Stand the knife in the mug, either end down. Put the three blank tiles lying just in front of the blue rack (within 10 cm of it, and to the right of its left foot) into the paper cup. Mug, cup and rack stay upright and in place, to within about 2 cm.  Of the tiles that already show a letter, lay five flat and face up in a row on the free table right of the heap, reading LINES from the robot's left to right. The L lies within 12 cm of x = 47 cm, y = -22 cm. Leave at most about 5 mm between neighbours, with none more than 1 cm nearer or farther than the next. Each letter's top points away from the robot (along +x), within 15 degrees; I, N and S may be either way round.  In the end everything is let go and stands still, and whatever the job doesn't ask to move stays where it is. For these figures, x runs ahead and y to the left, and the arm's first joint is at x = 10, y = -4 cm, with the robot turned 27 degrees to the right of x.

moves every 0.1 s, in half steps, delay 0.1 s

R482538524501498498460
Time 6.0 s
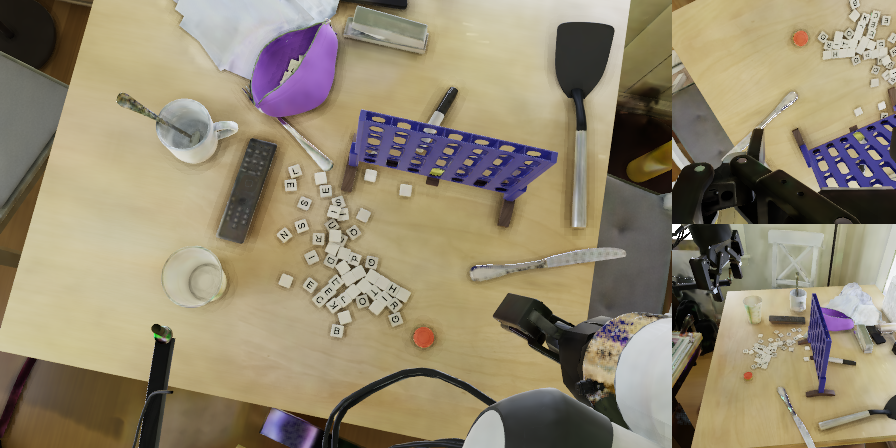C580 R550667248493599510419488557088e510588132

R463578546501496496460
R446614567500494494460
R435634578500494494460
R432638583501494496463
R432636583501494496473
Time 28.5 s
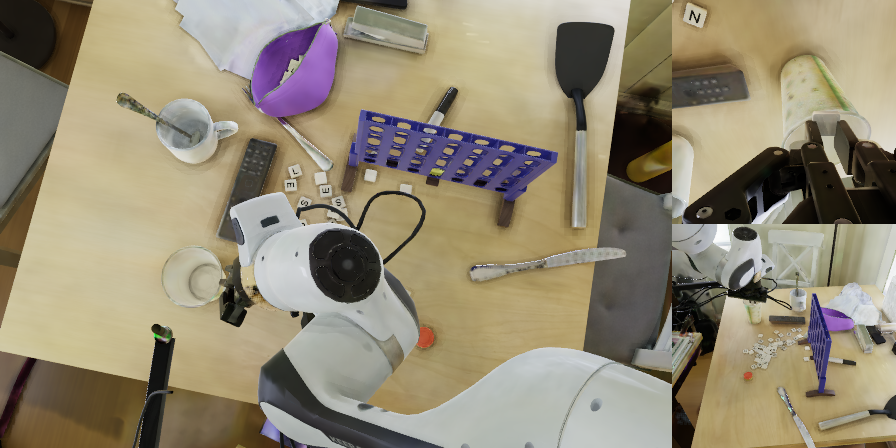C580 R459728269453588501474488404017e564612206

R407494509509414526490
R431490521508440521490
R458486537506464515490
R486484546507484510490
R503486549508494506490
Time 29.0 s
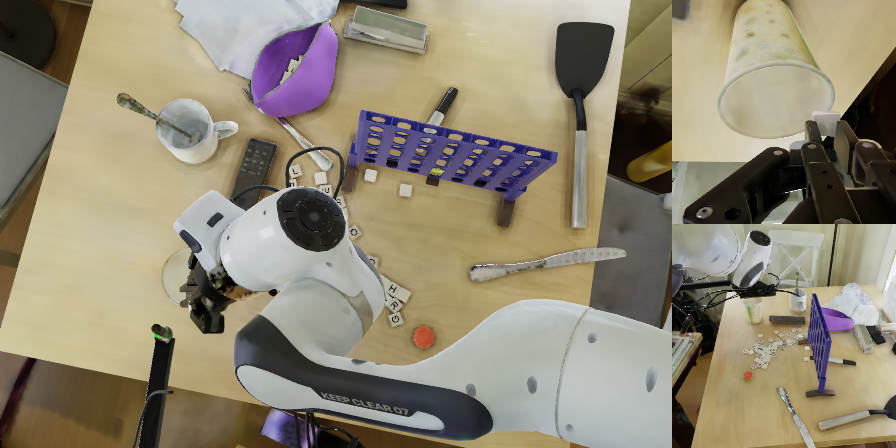C580 R447729264447583483511487401017e570627215

R510486549509498502490
R512486549509498502490
R509488541506500500490
R506490528
R499492511
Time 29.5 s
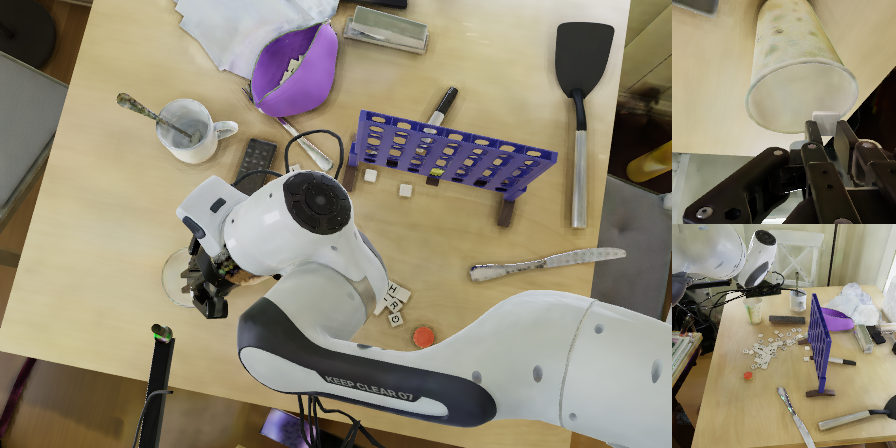C580 R448728270446583486512491401017e571629216

R496494501
R497498497
R499500496
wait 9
R495522495
R490544494
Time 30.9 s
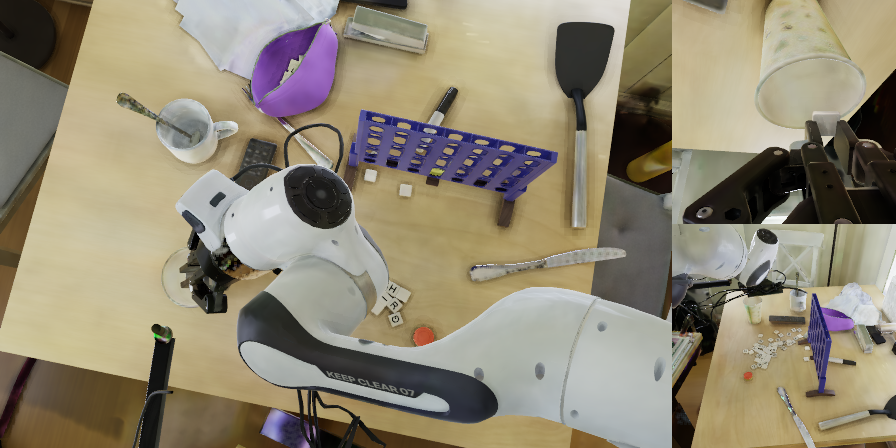C580 R448728270446583485513491401017e570630216

R484562496
R477570498
R474556505
R476540511
R480528516
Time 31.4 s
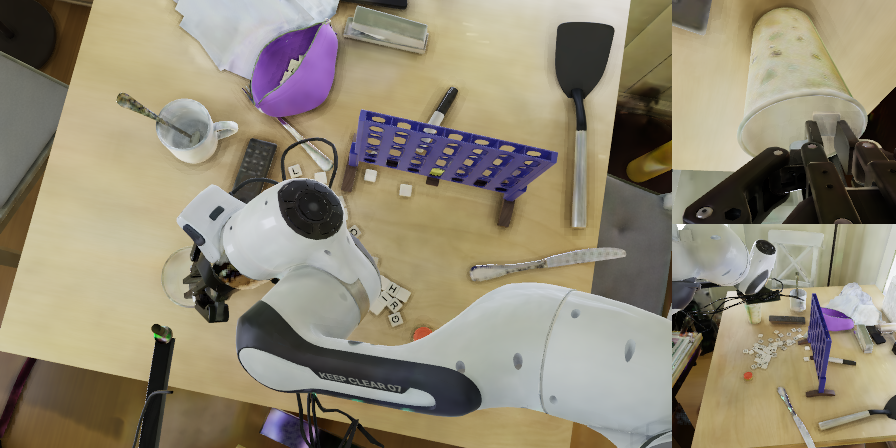C580 R446738267447583483514489402017e568632219

R482524517
R484518517
R486514516
R488508516
R488506516
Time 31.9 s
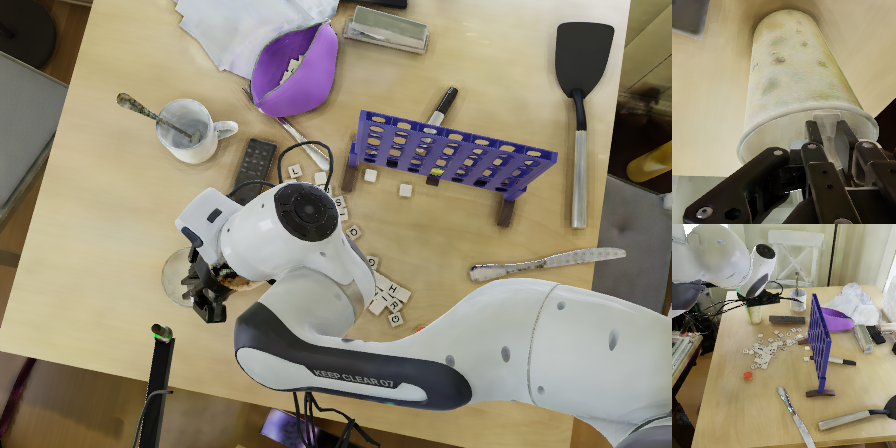C580 R445740268447583484514490401017e567633221

R491506513
R494504508
R497502503
hold
hold
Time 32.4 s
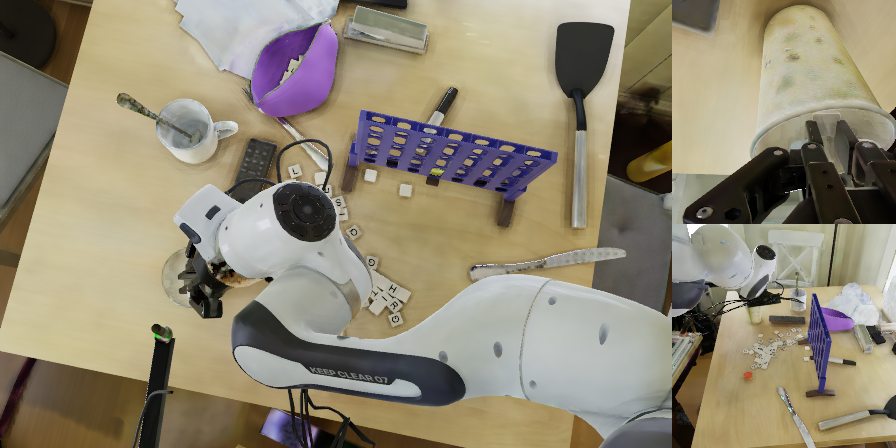C580 R444741269446583486512491401017e566634222

R502498499500500500514
R502498499500498500511
R502498499500498500511
hold
hold
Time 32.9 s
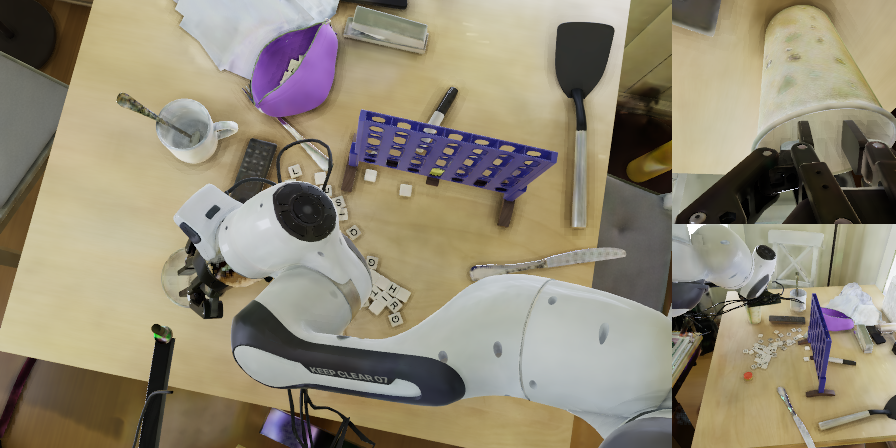C580 R444741269446583486512491401028e566634222

hold
hold
hold
R513464501
R522428504
R549412511499510498500
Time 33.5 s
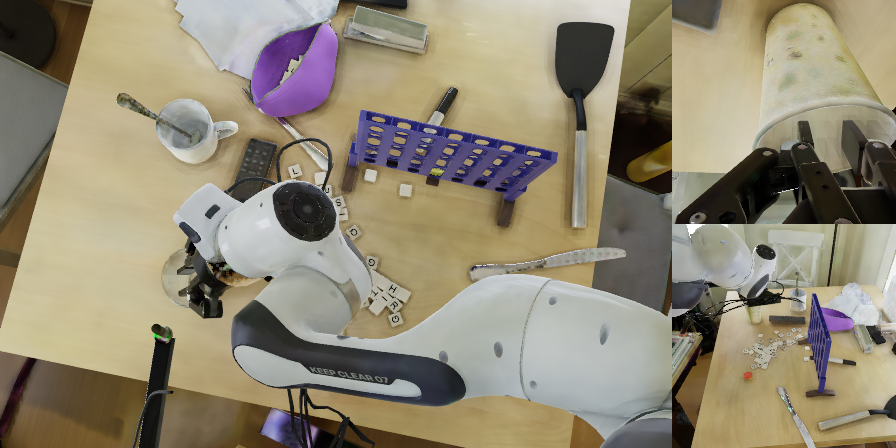C580 R444738270446583486512492401028e567633220

R573410515499524498500
R610454521500550494500
R635494523497574490500
R648524525499590488500
R655538527498598486500
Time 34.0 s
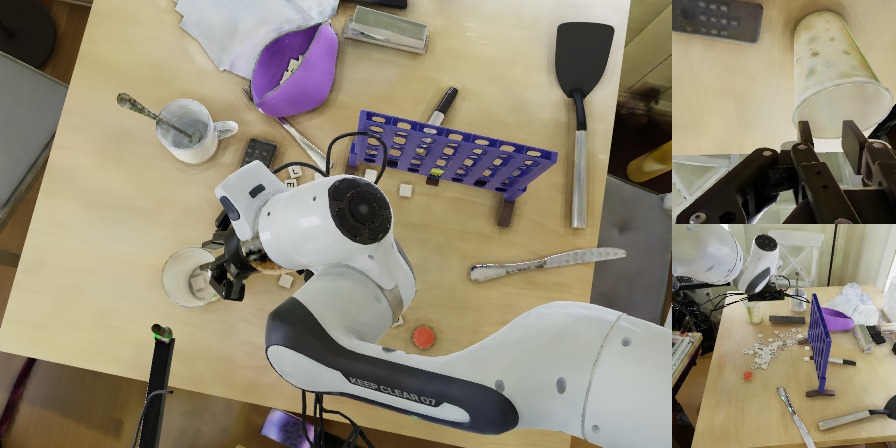C580 R462730280442581506476491403028e570622210

R659542533499600482500
R660536538498602480500
R657530543498604478500
R655520550498604478500
R650506556500604477500
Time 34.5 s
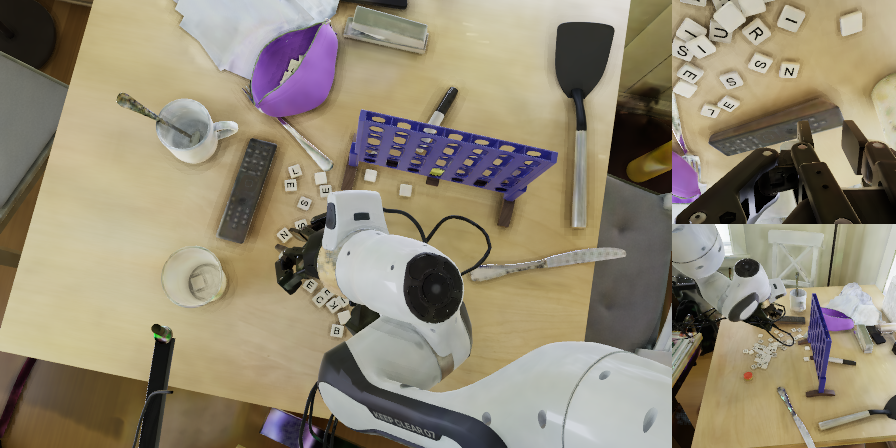C580 R487742286458586531428489431028e556608207

R647496559501604481500
R644496553500606485500
R645506545499606490500
R632524534496594493500
R621540531495582497500
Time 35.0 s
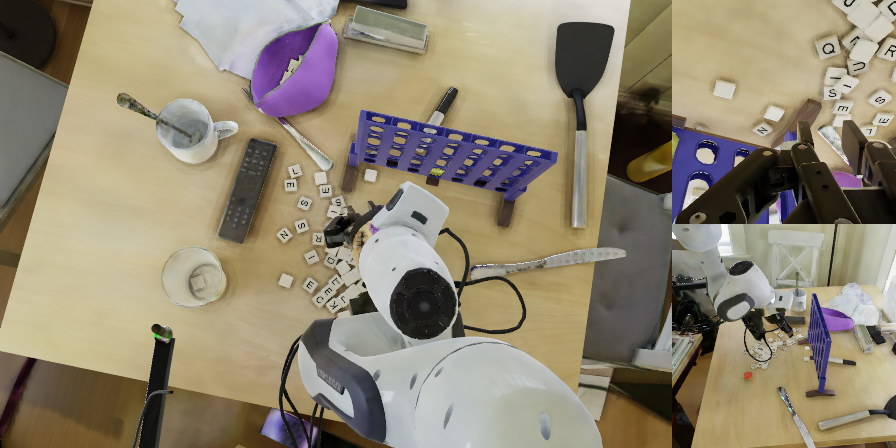C580 R515743299495588547400499492028e526601212

R594554530496558499500
R572572528496542499500
R555586526494526500500
R544592525494516500500
R531574516496510499500
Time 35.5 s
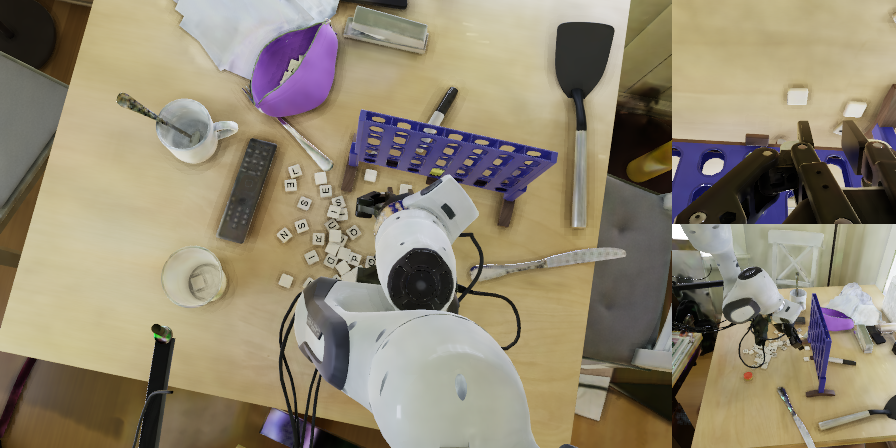C580 R524750305505589546401499511028e519606216

R524554506496508501500
R520536497498508501500
R518524491498508501500
R516520489498508501500
R517520487496506501500
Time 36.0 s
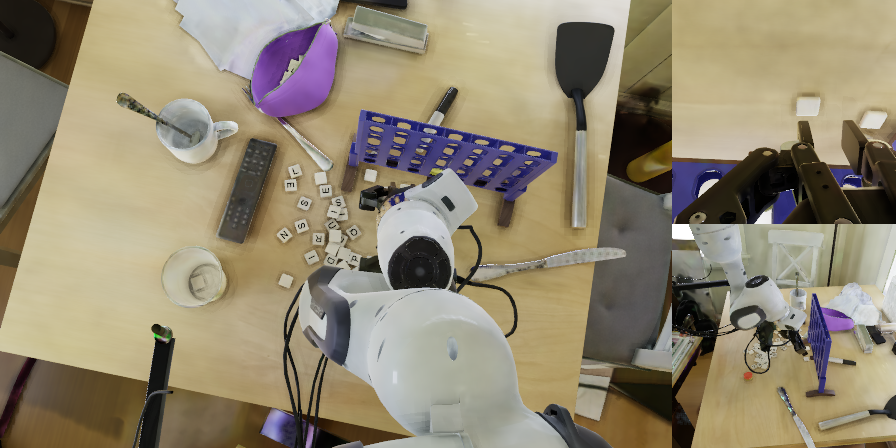C580 R526755307505589546401500512028e519611221

R515518487496506501500
R512514490
R507508494
hold
hold
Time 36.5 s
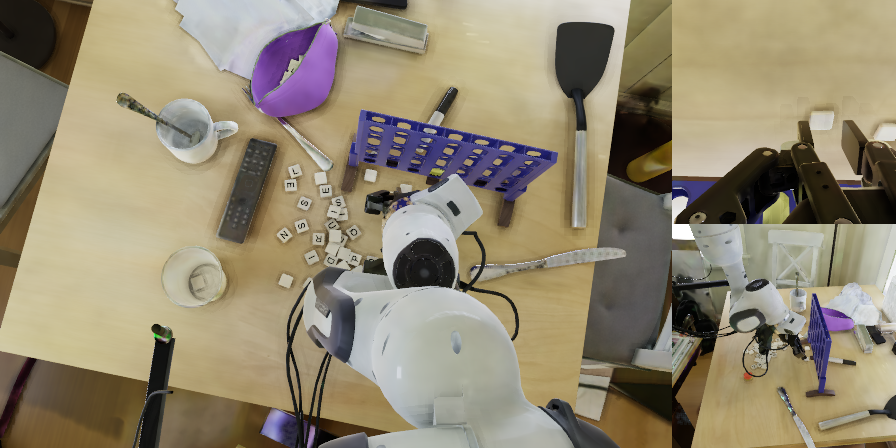C580 R528757306506589544401500515028e520612222

R496498501
R496498501
R496498501
R496498501
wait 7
R501508502
R502516506
R500522508
R501526512
R501526512
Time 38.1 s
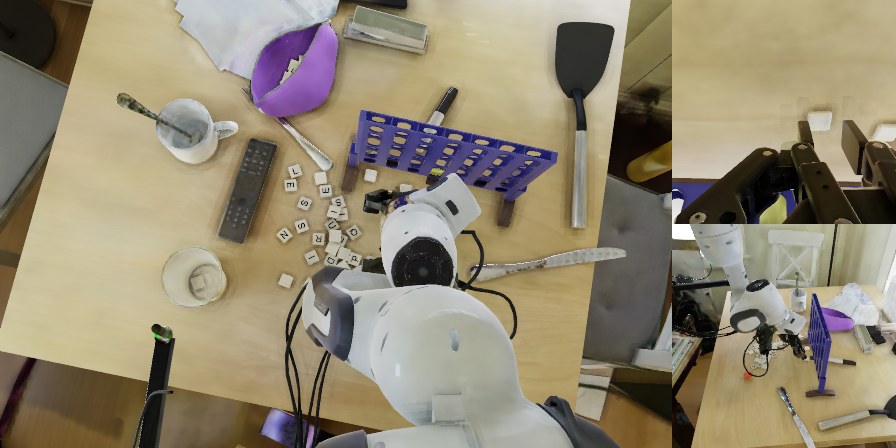C580 R527758306506590544401500515028e519612223

R503526512
R504524513
R504524513
R503518512
R503514510
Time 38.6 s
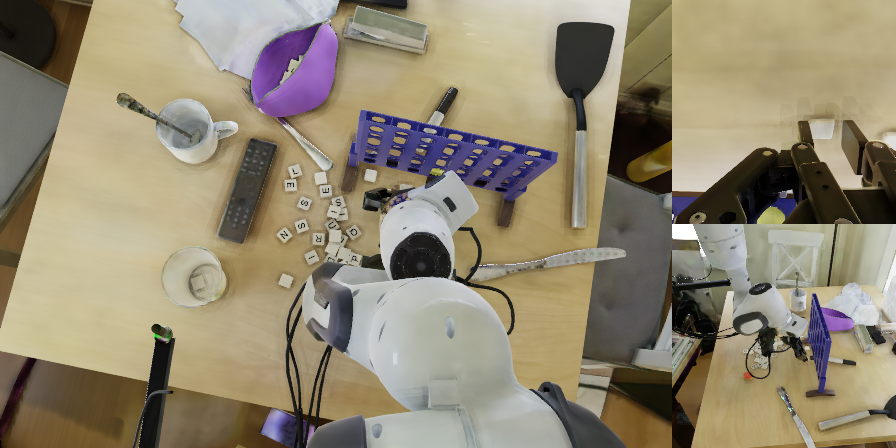C580 R527761308506590544401500515028e519615225

R504510505
R504508505
R503508503
R503506503
R503506503
R502504501
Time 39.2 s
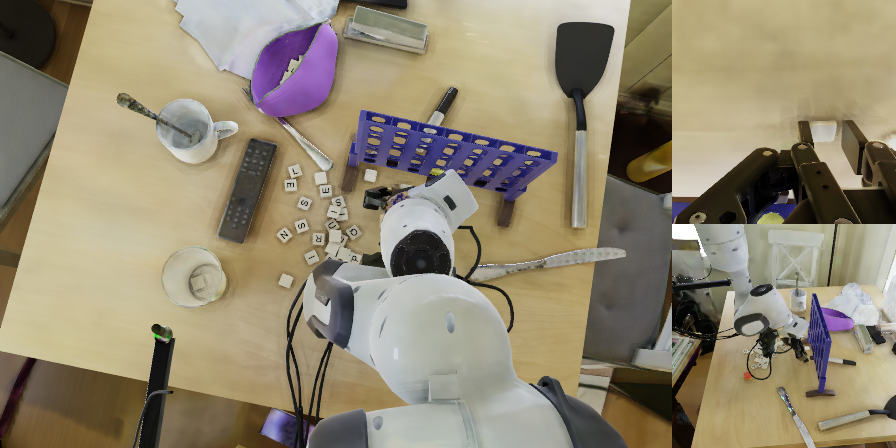C580 R528762308506590544401499515028e520616226

hold
hold
hold
hold
R498498501500498500472
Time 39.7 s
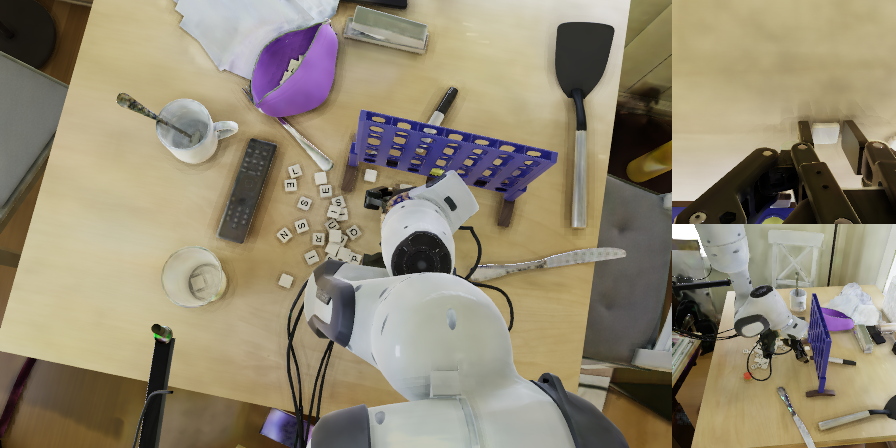C580 R528763309506589544401499515028e520617226

R498498501500498500472
R500498500500498500475
R500498500500498500483
R502498499500500500483
R500498500500500500483
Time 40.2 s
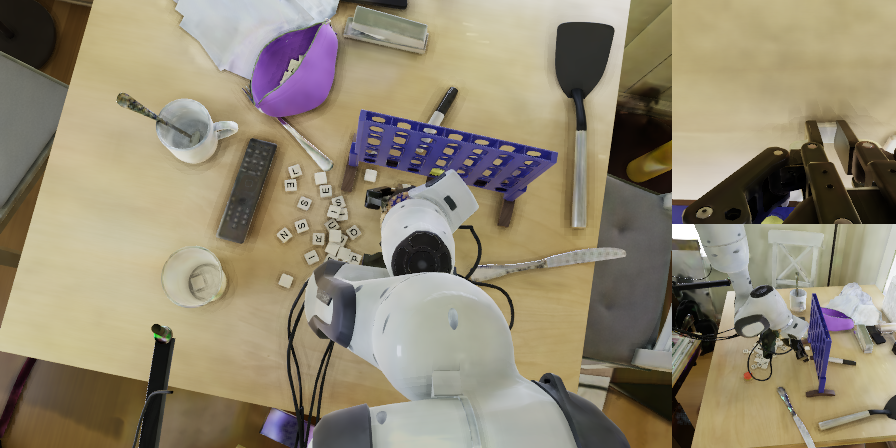C580 R528763309506589544401499514017e520616225

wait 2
R494476487
R489454476
R485432463
R480416450
R473408439498496501490
R469408432498492499490
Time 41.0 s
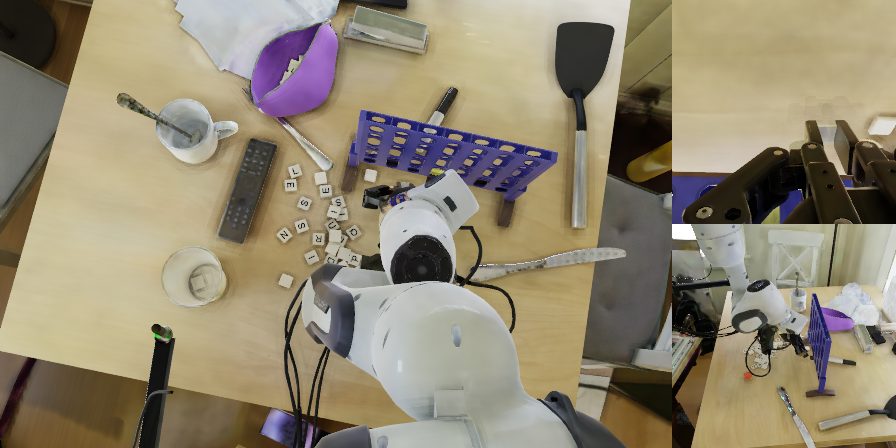C580 R525754307505588547401499513017e521610221

R446412426498472501490
R423418424496452501490
R406422423496434501490
R408426424498428501490
R414428424499424498490
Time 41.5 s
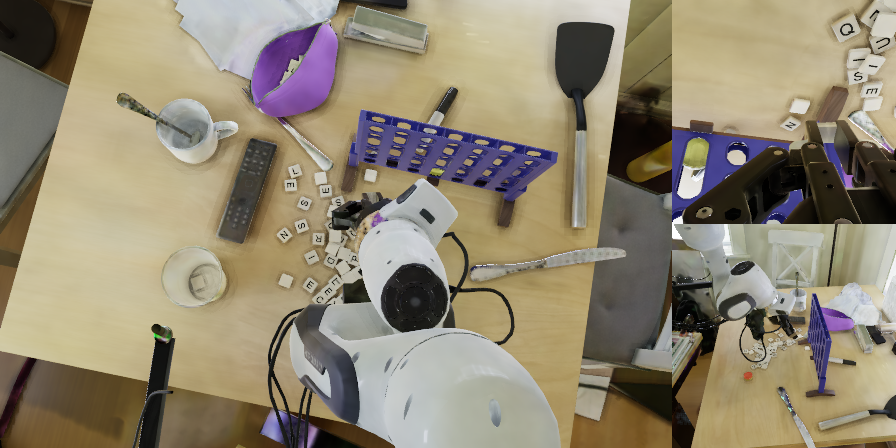C580 R508741299488587548401495485017e527600210

R422436428499426496490
R451454443498446494490
R451464449498448494490
R464478460498462494490
R440472457499450496490
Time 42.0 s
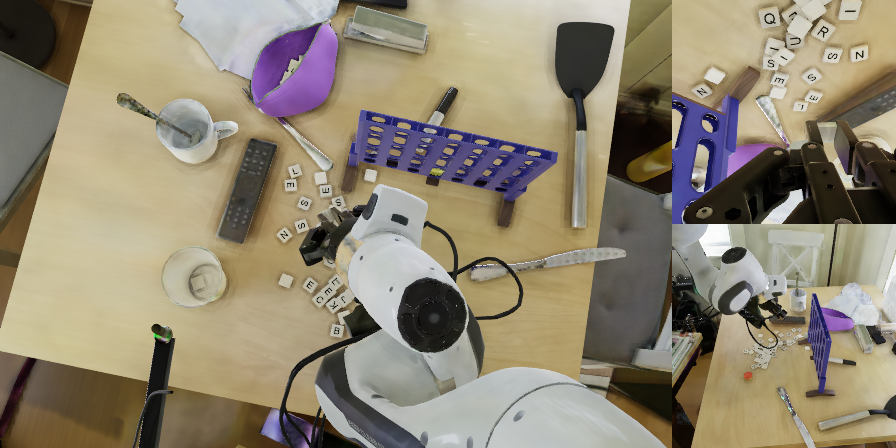C580 R494730291470586542414495449017e544597200

R423474453498438499490
R401470449499424502490
R394472455500420506490
R390476462499420511490
R386486465497420513490
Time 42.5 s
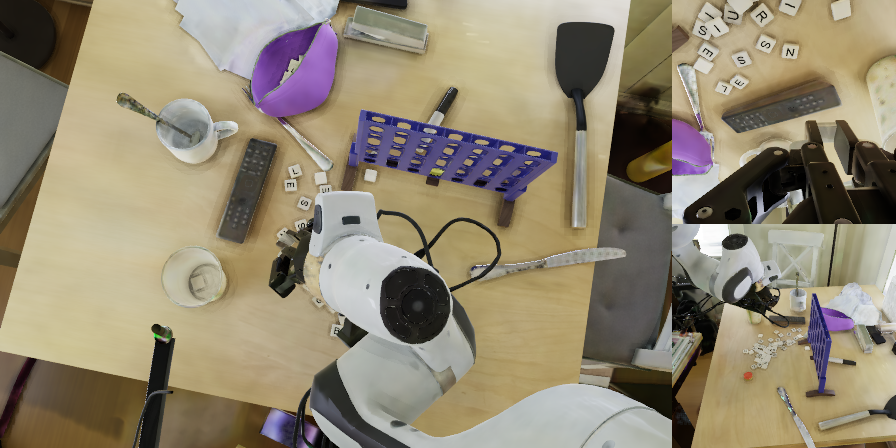C580 R479725281458587526442496418017e560602197

R384494464497420513490
R383506462497420511490
R381516461495420512490
R378524457494418510490
R376528458494418508490
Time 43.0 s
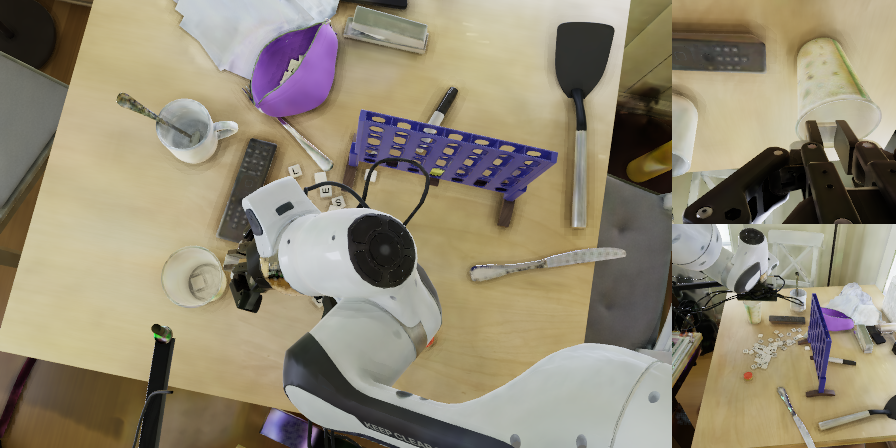C580 R460725274447585502487494401017e573619205

R406522470493440506490
R439518484493464504490
R471516492494482502490
R492516494496490499490
R498516492495492497490
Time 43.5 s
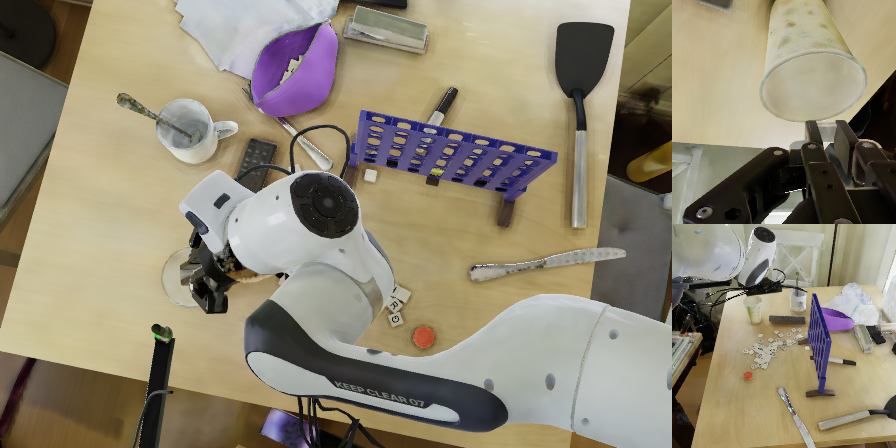C580 R448726271444582489510493401017e573630215

R500516492495492497490
R496514493495494497490
R495510497
R493506498
R498502501
